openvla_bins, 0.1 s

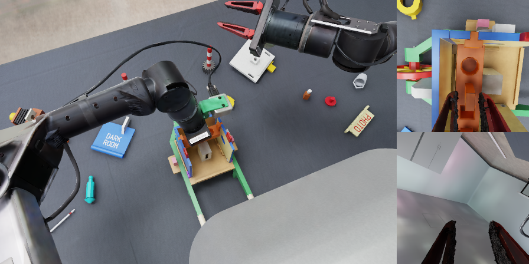R 56 -219 522, -88 -35 33, -32 94 13, 28. L 0 -2 676, 24 31 92, 37 85 -38, 18. Camera 783, 0 -41 -91

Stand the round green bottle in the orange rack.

128 128 128 128 128 128 76 125 126 119 128 129 129 51
